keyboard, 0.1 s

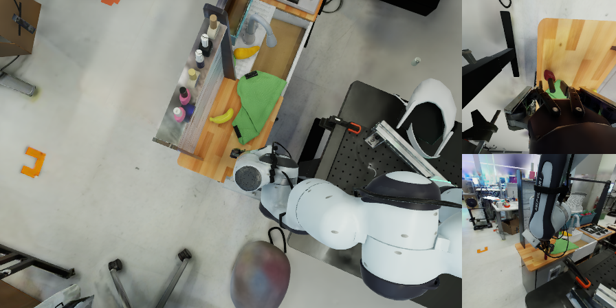R 73 1188 58, 8 97 23, -94 0 33, 47. Camera 1259, 0 100 5, 100 0 0

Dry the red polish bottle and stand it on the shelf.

> x1
